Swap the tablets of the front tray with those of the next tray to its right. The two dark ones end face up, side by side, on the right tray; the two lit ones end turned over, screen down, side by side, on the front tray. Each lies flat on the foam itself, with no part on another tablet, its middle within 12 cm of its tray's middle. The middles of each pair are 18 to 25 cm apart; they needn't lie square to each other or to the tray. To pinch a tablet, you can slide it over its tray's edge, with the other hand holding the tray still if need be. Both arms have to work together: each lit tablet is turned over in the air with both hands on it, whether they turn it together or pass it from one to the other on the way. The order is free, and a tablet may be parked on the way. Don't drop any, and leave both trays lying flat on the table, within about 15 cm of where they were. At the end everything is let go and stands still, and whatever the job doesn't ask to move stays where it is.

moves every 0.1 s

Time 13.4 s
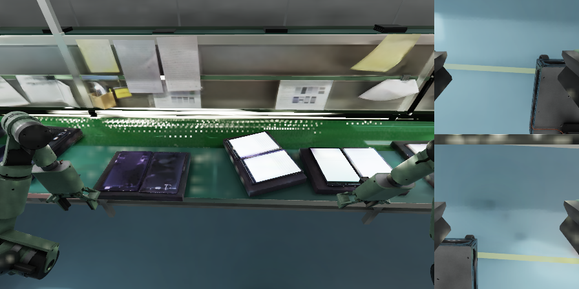C540 R611656352498596528600501504077e632639292 L387656347501600500600499504076e372632303 E500539

B516487500
B516488500
B516488500
B516488500
B516488500
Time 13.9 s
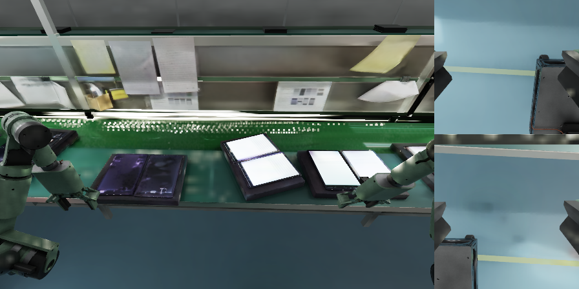C539 R612650352498596528600501503077e632634291 L388650348501600500600499503076e372626305 E500539

B516488500
B516487500
B516487500
B516487500
B516488500
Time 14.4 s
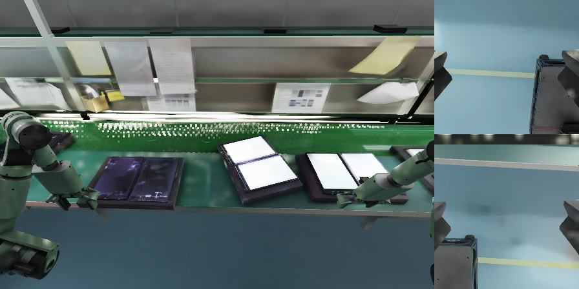C539 R611651351498596528600501502077e632635290 L387651349501600500600499502076e372627306 E500539

B516488500
B515488500
B515488500
B516487500
B516487500
